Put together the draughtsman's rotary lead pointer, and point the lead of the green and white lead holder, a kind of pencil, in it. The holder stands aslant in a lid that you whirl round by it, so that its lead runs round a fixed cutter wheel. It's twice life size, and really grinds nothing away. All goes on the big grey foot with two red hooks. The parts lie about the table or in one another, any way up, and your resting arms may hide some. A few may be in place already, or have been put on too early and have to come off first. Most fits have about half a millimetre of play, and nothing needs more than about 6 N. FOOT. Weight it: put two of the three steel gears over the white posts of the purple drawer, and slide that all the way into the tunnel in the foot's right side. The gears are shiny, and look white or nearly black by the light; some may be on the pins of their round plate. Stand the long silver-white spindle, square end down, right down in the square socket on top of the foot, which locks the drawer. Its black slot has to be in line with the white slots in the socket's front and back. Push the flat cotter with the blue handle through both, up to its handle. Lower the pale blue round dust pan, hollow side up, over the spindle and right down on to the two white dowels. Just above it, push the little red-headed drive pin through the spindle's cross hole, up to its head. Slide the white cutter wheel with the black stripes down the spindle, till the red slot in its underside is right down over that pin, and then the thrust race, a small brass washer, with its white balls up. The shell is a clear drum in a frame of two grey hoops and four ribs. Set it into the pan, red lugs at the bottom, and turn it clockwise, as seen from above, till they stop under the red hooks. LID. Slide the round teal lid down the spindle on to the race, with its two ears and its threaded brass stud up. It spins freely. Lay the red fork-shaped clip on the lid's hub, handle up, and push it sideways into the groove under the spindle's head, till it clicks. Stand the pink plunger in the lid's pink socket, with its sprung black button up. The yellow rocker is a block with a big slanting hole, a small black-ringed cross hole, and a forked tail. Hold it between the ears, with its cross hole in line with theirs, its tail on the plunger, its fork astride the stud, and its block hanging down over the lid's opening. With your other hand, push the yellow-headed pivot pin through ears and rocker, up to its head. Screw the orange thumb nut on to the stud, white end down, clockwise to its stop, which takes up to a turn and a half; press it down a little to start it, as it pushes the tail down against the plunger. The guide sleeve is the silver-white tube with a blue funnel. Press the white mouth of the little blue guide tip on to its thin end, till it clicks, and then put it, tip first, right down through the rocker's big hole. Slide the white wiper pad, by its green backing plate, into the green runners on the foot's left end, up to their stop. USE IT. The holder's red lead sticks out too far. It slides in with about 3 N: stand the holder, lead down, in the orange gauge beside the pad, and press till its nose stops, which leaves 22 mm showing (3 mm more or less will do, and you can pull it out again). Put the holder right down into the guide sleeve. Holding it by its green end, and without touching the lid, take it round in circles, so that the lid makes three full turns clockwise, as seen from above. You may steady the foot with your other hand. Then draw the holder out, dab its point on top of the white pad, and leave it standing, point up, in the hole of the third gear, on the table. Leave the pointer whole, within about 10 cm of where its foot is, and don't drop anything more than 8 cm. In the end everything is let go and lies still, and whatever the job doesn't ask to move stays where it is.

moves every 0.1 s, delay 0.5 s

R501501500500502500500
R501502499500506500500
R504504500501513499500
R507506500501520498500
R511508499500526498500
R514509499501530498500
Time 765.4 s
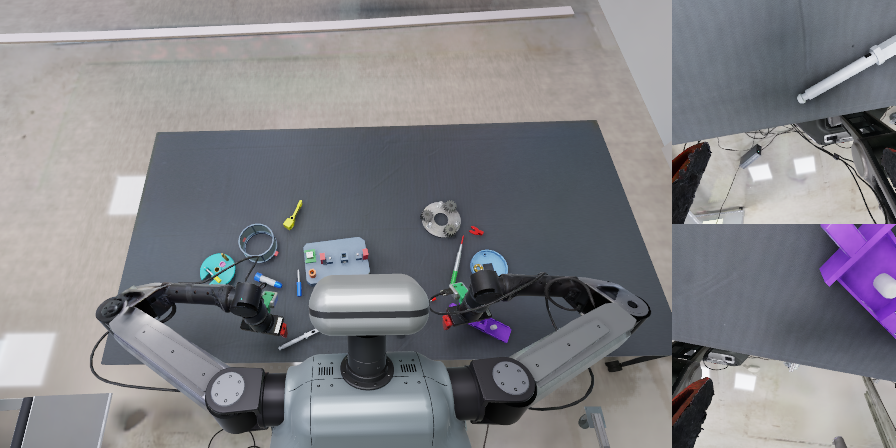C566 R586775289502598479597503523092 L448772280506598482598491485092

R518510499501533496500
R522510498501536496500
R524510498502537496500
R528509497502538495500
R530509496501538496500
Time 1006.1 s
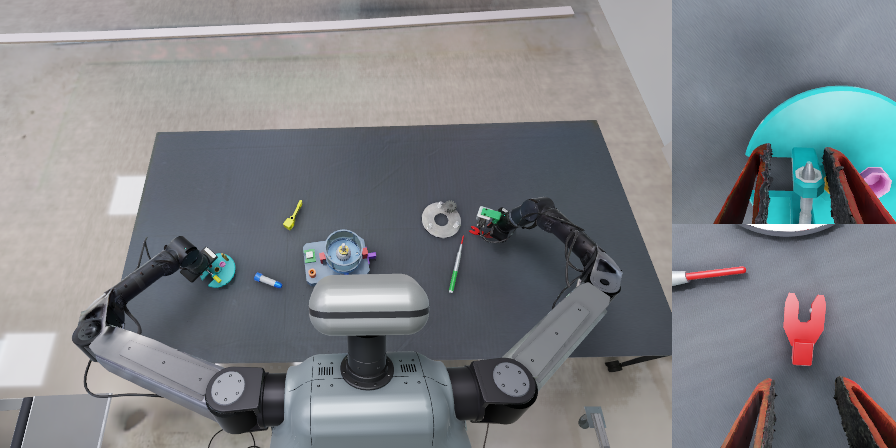C566 R622794369477597510543500590028 L388792332490599509563499578021

L502485500
L501475500
L499468501
L497479499
L496492498
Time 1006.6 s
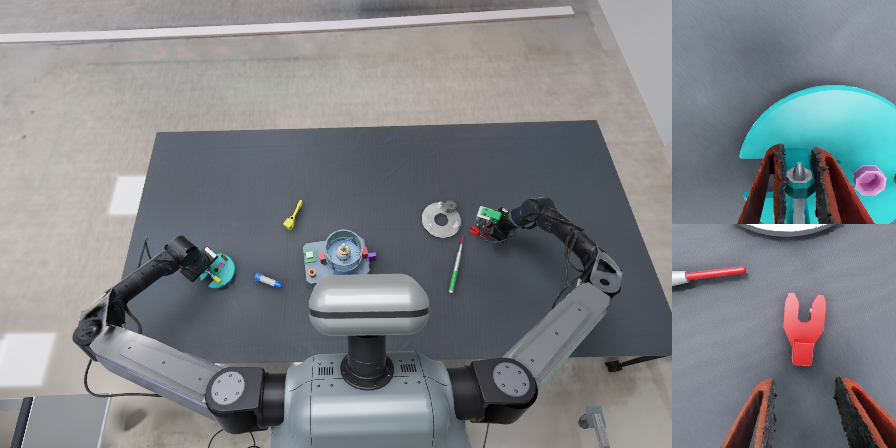C566 R622794369477597510543500590028 L388792332490599508563500578014

L498498497
L498499498
L498499498
L498499498
L498499498
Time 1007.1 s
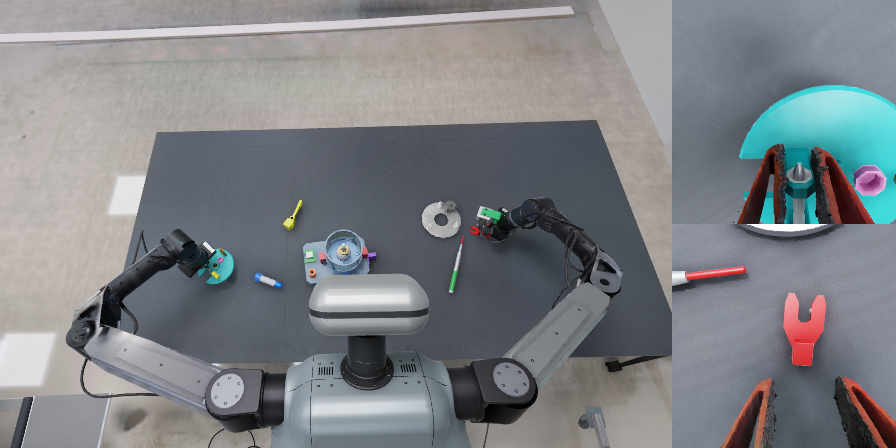C566 R622794369477597510543500590028 L389783333490599509563499578014

hold
hold
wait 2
L504497502500502500490
L515491508500508498490
L531482515500516496490
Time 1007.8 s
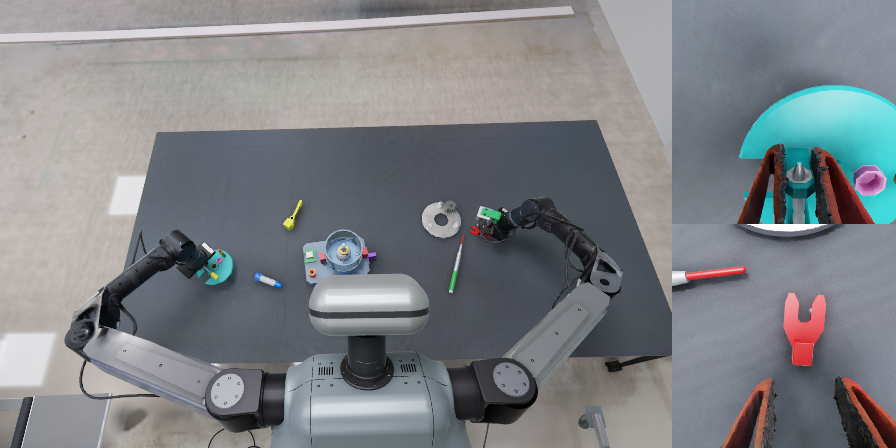C566 R622794369477597510543500590028 L389783332490599508563500578014

L546473521500523495490
L560464523500531494490
L566457522501536494490
L568451517502539495490
L567447510502541496490
L564446504502542498490
L558448498502542500490
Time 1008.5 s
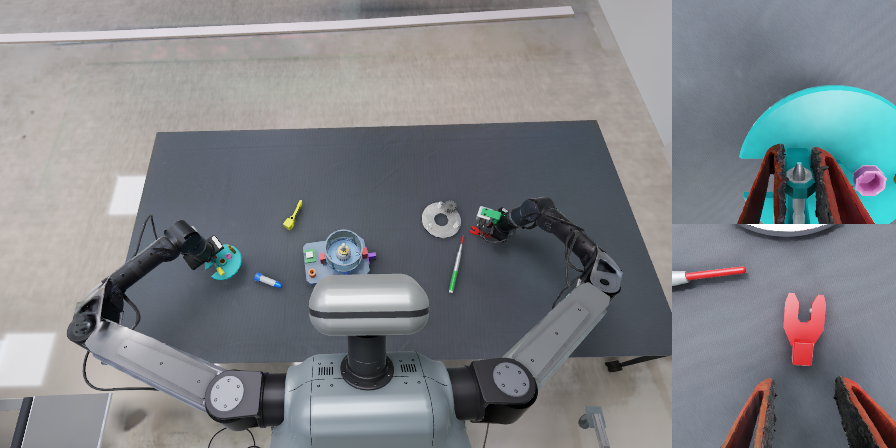C566 R622794369477597510543500590028 L400774337498600509580497560014

L552452492502539501490
L543458489502535502490
L534466489502530502490
L525475490501522502490
L515486494500513502490
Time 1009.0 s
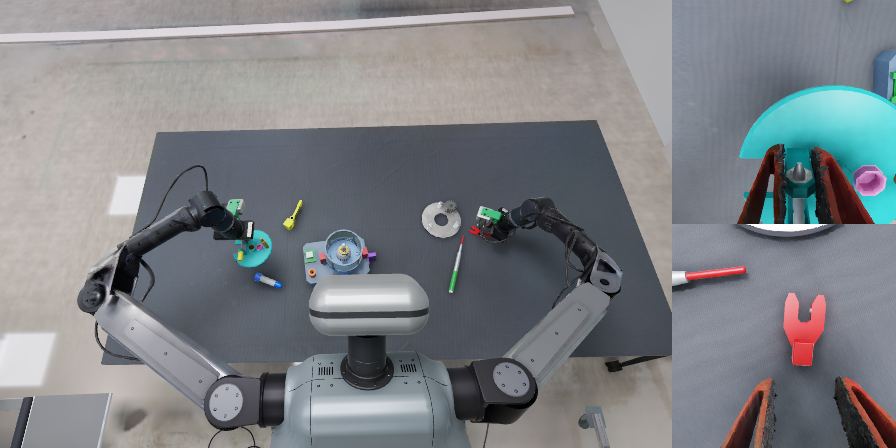C566 R622794369477597510543500590028 L428751343511599508599489500014

L507495498500505501490
L503499500
hold
hold
hold
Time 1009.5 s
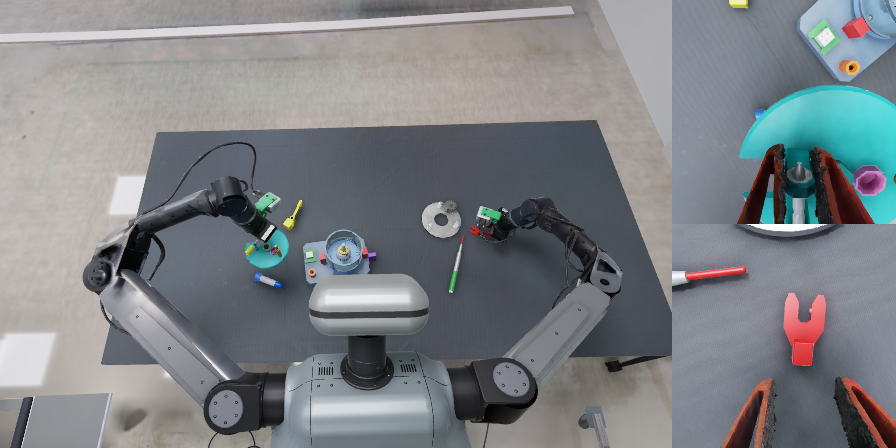C566 R622794369477597510543500590028 L448730339512599504582492444014

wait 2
L502500501500502500490
L506501502500505500490
L511503505501509501490
L517505508501514501490
L522507510500518501490
L527509510500521501490
L532510511501523500490
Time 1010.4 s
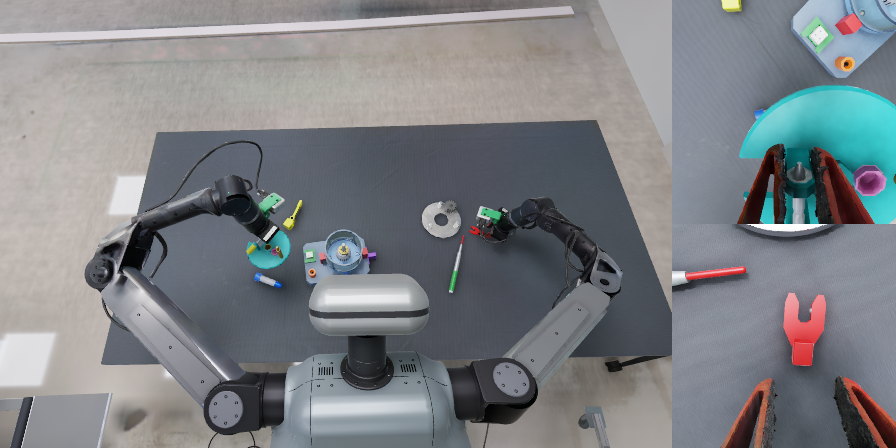C566 R622794369477597510543500590028 L449730338511599503580493440014

L536511510501526500490
L540513510501528500490
L543514508500529500490
L546514506500529500490
L547514504501530499490
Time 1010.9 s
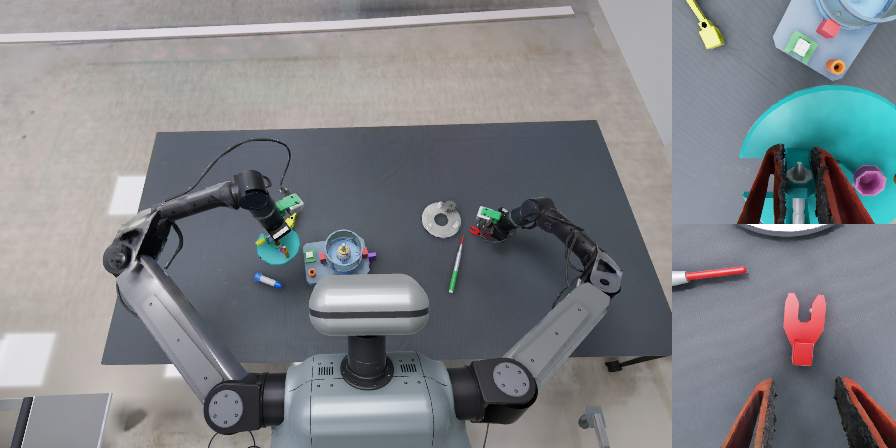C566 R622794369477597510543500590028 L459732342510599501557495418014

L547515501501530498490
L545515499501528499490
L544514498501527499490
L542513496500525498490
L538512495500522498490
